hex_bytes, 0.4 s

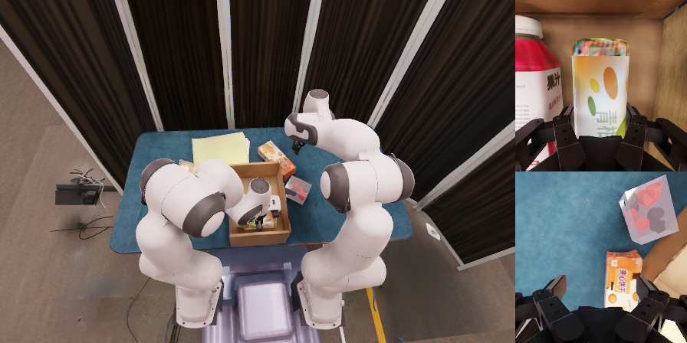R 240 993 768, 0 100 0, -79 0 -62, 85. L 29 1150 467, 0 100 0, 9 0 -100, 56. Camera 1198, 2 84 54, 100 -2 0

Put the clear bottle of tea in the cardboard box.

80080080080080080000B8058017F480080080037F
